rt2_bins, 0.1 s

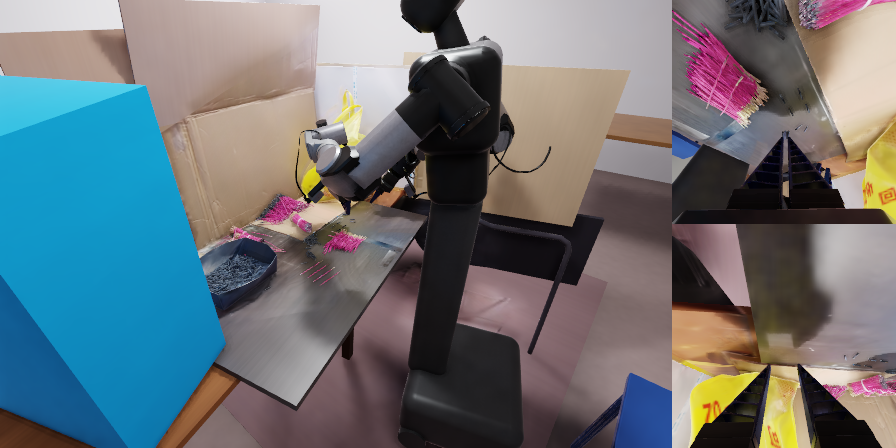R 243 -187 34, 47 0 -88, 0 100 0, 40. L 285 -7 60, -15 -18 -97, 72 -69 1, 8. Camera -85 1032 645, 32 -81 -50, -93 -37 0

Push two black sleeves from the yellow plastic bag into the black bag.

0 128 128 128 128 128 128 157 136 146 135 135 119 120 243
